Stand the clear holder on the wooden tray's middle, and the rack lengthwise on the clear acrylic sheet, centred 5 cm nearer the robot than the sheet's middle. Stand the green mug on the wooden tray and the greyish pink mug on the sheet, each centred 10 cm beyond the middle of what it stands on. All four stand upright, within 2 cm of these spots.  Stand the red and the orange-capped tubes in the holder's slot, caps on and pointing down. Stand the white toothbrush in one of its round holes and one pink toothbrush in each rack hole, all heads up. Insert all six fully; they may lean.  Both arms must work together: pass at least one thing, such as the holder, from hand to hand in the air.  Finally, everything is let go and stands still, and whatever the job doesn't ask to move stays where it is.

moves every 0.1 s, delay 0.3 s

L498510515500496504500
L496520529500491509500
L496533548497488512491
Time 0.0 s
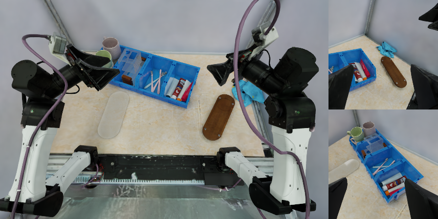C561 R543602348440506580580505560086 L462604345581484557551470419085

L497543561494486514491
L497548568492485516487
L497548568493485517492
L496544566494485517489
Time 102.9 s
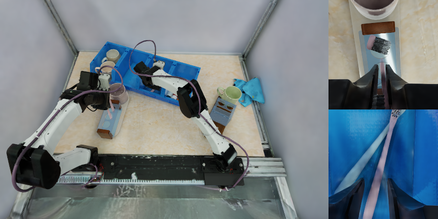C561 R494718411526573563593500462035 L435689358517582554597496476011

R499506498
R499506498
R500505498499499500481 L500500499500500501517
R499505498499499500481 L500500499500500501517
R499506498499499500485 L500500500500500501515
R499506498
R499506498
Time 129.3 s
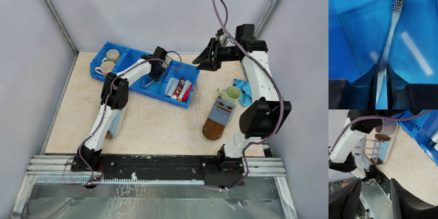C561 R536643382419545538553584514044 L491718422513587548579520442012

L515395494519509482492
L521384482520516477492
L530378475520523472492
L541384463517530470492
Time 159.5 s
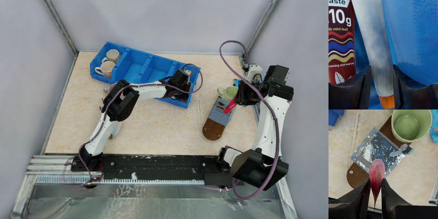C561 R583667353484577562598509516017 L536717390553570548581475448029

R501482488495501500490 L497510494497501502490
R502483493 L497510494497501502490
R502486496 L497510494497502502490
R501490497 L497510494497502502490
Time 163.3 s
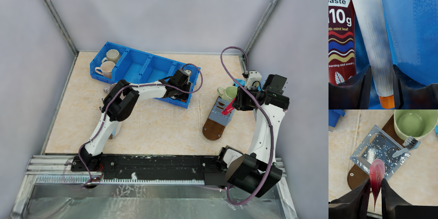C561 R583673350482573565598512514017 L536717390553570549582475448029

L498510494498502502490
R503508501498501496490 L495505500496502504490
R506515503497503492490 L492501507495502505490
R505520503496504490490 L490492510494502506490
R507521504496505488490 L489483512495502505490
R506518504497504489490 L488468511497502503490
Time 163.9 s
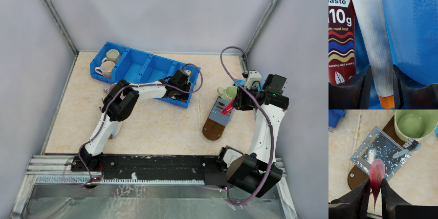C561 R582673351481573565598512515017 L536717390552570548582475448029

R505517505498503489490 L487453512
R506517505499502491490 L491437520504499498490
R506516505500502493490 L497422529509497494490
R508516502499503495490 L507405535518497486490
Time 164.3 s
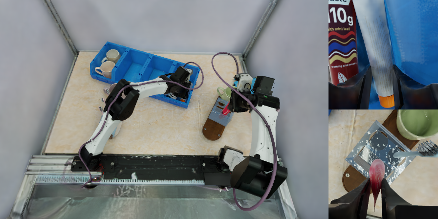C561 R580681351485578561599506516017 L534717390549577542582476448029

R507515500499503496490 L514393536526497480490
R507510500499503496490 L512384513529504474490
R507509499498503496490 L510369493533510468490
R507509498497503497490 L498364480532518464490
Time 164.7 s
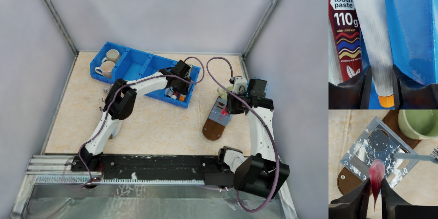C561 R579686352488579560599503517017 L534709392548577541582476448028

R507509497497503497490 L496360476532525460490
R507509497497503497514 L493370475530530459490
R507509497497503497512 L491381474528534459490
R506508497497502497511 L484392476527534461490
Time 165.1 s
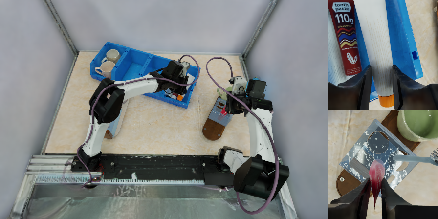C561 R579686352488578561599502516017 L530696385562564544573471439028

R506504498497502498500 L478398475527534462490
R502492483495499500500 L475403474527533465490
R498481466491497502500 L473406472527531467490
R496462460494499505500 L476416478525524472490
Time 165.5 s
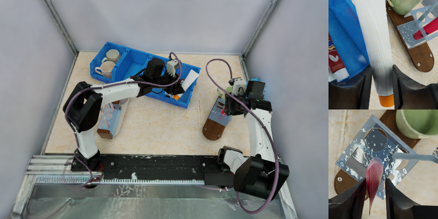C561 R580688352490579560599501515028 L525679374588538527543459419028

R494443463499501507500 L477428484522518477490
R481433479501499512500 L484440491518511483490
R468432490500495518500 L489448495515506487490
R455434504498491525500 L492452499514503489490
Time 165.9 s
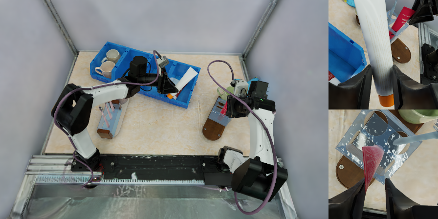C561 R581684345490583555599503513028 L519668368599515506512460409028

R446438513495490530500 L493455501513501491490
R438442518494488534506 L492457502513499491490
R434442520495488536506 L492458504512498492490
R433444521495488538512 L493460504512498492490
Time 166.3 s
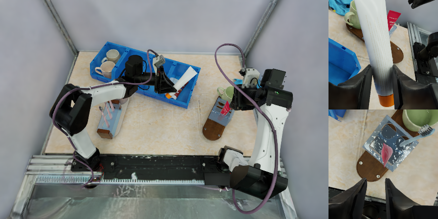C561 R576663346480578559598513516028 L517664366600508498501462407028

R432443521496488539508 L495469503509498494490
R436448520495487536512 L499482503505499496490
R440453519495487533507 L501494503
R452461514497489526508 L502501503
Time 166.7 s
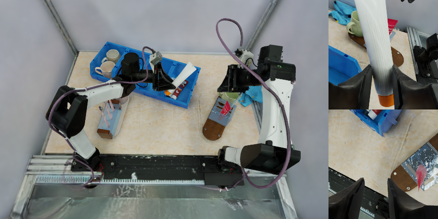C561 R560649356451570552587542526038 L515656366600503499500470405028

R462467509499491520500 L502502503
R476473502501494514500 L502502503
R485477499502495510500 L502503503
R491480497503497507500 L501504503
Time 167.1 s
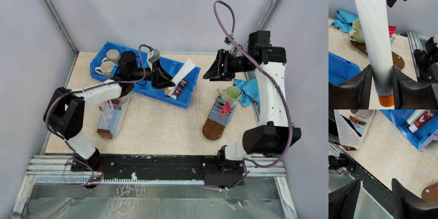C561 R545641364429558541570565530048 L515653366600500499499473404028

R494482496503497506500 L501506502
R494483496503497505500 L501507502
R495484496503497505500 L501506502
R496486497503497504500 L500504501
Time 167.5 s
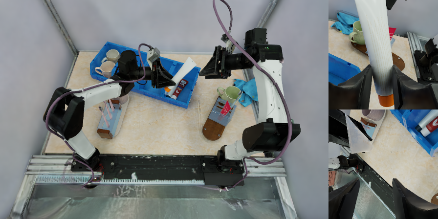C561 R541639365425554539565569530049 L515652366600499499499474403028

R497492497501498502500
R499497497
R500501498
R500503498
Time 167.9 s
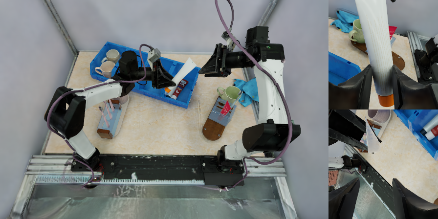C561 R540635365422550539562571534049 L515653367600500499499473404028

R500503499
R500502499
R500502500
hold
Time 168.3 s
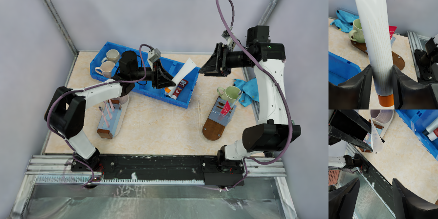C561 R540635364422549539561571534049 L515653367600500499499473404028

hold
hold
hold
hold
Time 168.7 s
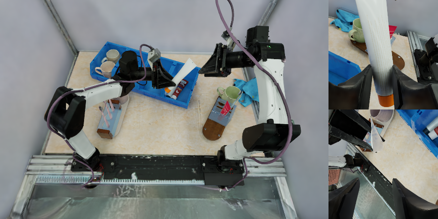C561 R539635364422549538561572534049 L515653367600500499499472404028

R494498505497493497500
R487496509493485493500
R477503529495484493500
R471517541496486493500
R471527527496492495494
R473523515498496497494
R476518498499497498491
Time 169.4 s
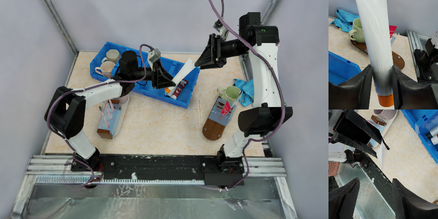C561 R534633372419553527559570540049 L515653367600500499499472404028

R478515492499498499495
R486509493
R494501495
R501495499504502500460
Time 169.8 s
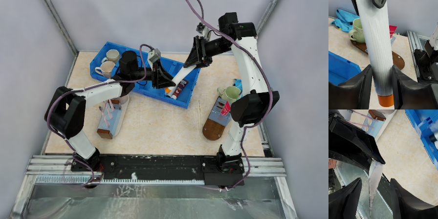C561 R524641377419557516558571540042 L515653367600500499499472404028

R503495499504502500460
R503496498503501500474
R503497498503501500486
R503497498502501500486
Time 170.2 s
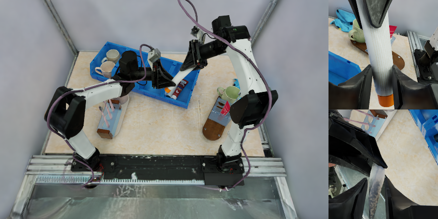C561 R521644376419557515558571540021 L515653367600500499499472404028

R503497498502501500486
R503497498 L500500500500500500523
R502498499 L500501500500500501523
R502499499 L500502500500500501521
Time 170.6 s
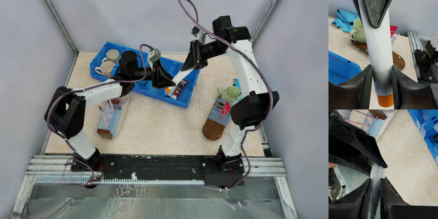C561 R521643375419557516558571540014 L515653367600500499499472404027

hold
hold
hold
hold
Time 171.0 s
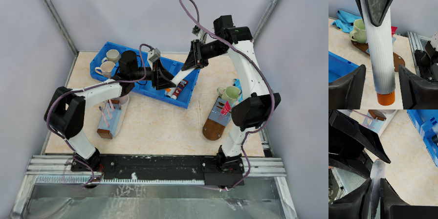C561 R521642375420557518559570541014 L515653367600500499499473404049

L485509498498500503500
L469517496495500505500
R517510499501504488490 L450522498492494510500
R536519498502509476490 L439525498489488514500
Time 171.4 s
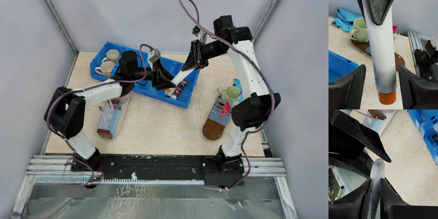C561 R521642375420557517559570541014 L515653367600501499500472404049

R552520495505514467490 L433513494491480517500
R561514493509516463490 L429504488493475519500
R564507490512516462490 L427497487495471521500
R564506487512516461490 L425497488496468522500
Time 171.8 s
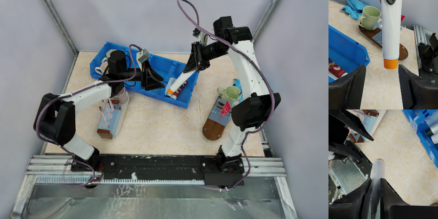C561 R525646374427565519567564538014 L500656368599509509512468406049

R565510489511517461490 L425503492494466523500
R565513491510518460490 L425502495493465523500
R560514493510516463490 L425496496494464522500
R553511494511513465490 L425493495495465522500
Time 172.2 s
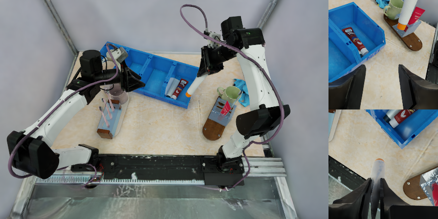C561 R539647371451580534586539534014 L480648364592520534538474411049

R545513496510509473490 L428489496497467519500
R539514499511507479490 L432487497498469517500
R534518498508506485490 L445490501498475513500
R532519496505506490490 L458491503498480510500
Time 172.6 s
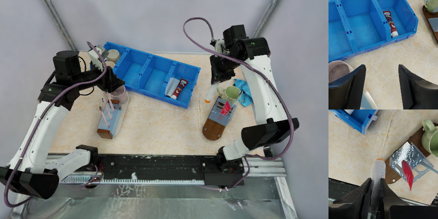C561 R556651364487589543598504522014 L456641362566536566573487433049

R524511502505505493490 L475497505498488506500
R517505508505505494490 L487500505498493503500
R510500512505503495490 L494502506498497502500
R508499512505502495490 L497501506
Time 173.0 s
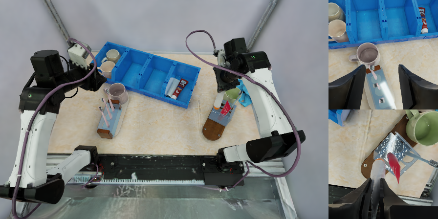C561 R564658358498589545598492518014 L440636360543541580589498454049

R508500510504502496490 L498499507
R507500509504502496490 L499498507
R506500508503502496490 L499498507
R504499506502502497490 L500499506
